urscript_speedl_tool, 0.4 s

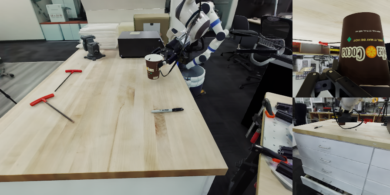R 32 291 729, -76 41 -51, 56 0 -83, 82. Camera 408, -1 56 83, 100 1 0

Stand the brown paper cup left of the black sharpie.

speedl(in_tool([0.002, 0.000, 0.000, 0.00, 0.00, 0.00]), a=5)
rq_move(18)
